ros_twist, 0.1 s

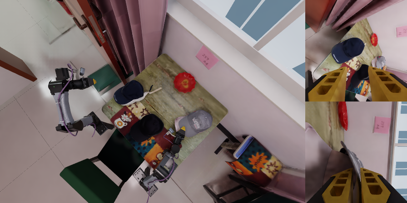R 493 -214 104, 94 35 2, -4 2 100, 9. L 224 428 338, 74 -18 -65, 49 -53 69, 36. Camera 275 -113 1256, 16 18 -97, 73 -68 -1

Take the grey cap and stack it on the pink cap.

right_twist: {linear: {x: -0.005, y: 0.001, z: -0.018}, angular: {x: 0.02, y: 0.05, z: -0.04}}
right_gripper: {position: 0.006}
left_twist: {linear: {x: 0.000, y: 0.000, z: 0.000}, angular: {x: 0.00, y: 0.00, z: 0.00}}
left_gripper: {position: 0.035}
